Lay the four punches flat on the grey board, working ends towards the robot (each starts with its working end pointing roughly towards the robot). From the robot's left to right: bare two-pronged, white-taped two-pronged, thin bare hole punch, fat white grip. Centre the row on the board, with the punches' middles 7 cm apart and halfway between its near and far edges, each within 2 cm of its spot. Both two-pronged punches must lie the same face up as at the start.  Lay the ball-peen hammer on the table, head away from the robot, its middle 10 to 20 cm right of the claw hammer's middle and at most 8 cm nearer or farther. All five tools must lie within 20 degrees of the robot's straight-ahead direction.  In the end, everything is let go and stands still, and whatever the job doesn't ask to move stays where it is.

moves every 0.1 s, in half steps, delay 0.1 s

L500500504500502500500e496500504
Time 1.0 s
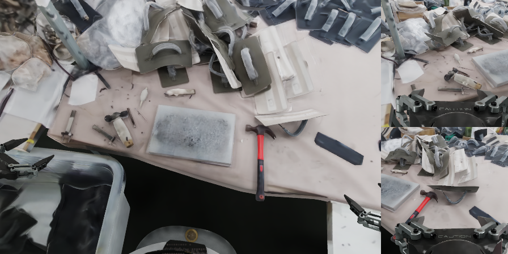C565 R610662281475556579595502530102e594628140 L397664310541558570587499450101e379626169

L503502512502508502500e486496516
L509504525505514506500e471494533
L514510537505520510500e459490551
L521512546505530511500e449486570
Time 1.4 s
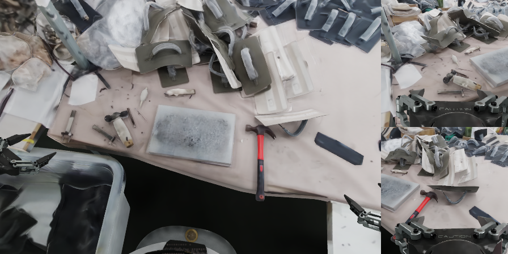C565 R610662281475556579595502530102e594628140 L399665315546557568581504442101e375624176

L526518553506536513500e443484587
L531526559506540515500e443480603
L541532558506546517500e446478617
L547540557506552521500e452476630
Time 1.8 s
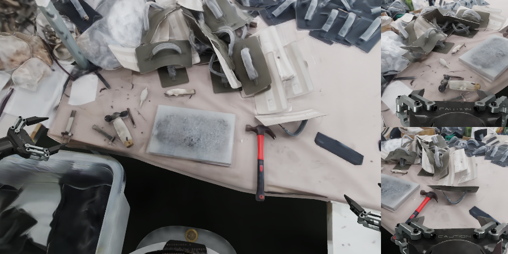C565 R610662281475556579595502530102e594628140 L407669326559560554558516420101e364621196

L550550555505556524500e461474643
L552556549503558526500e474472652
L549562543501562528500e489470656
L546566537501564528500e503472659
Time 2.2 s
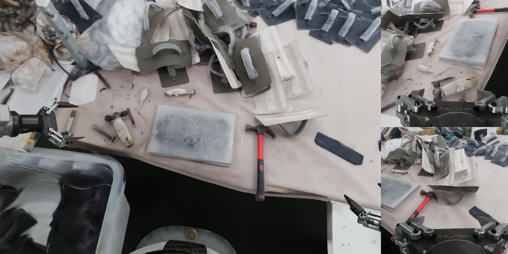C565 R610662281475556579595502530102e594628140 L420680336565571528512526404101e359615227

L540568534501564530500e519474655
L534564533500564532500e535474651
L523560530500562534500e548472644
L515556529500560534500e557476631
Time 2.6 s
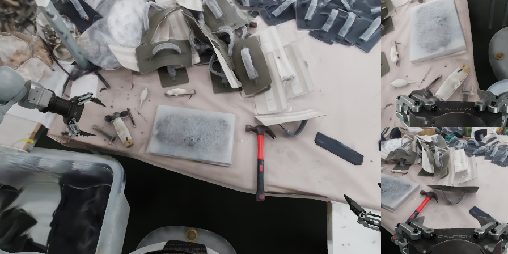C565 R610662281475556579595502530102e594628140 L428693342553585498460523412101e365609258

L507548529500556532500e563480618
L503538532499552530500e566482603
L495532529499546530500e564486588
L497522528499538526500e560488570
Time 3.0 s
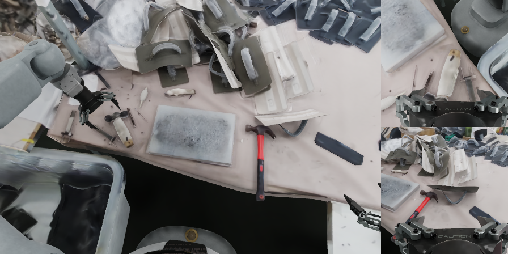C565 R610662281475556579595502530102e594628140 L430702347528594482424510436101e377606279

L497514525500530520500e550492555
L494510521500522516500e538494538
L493506513499512510500e522498522
L497504506e509500509
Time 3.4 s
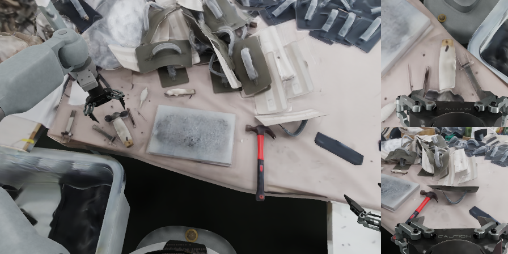C565 R610662281475556579595502530102e594628140 L430703351514597478414501450101e385604289

L494502501
hold
hold
hold
L503506494500500500463
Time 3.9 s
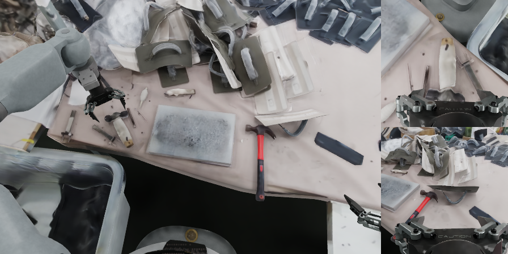C565 R610662281475556579595502530102e594628140 L429704351513597478414500450101e386604289

L511512487500500500463
L516516482500500500473
L516518480500502500491e504486502
L514518482e504482502
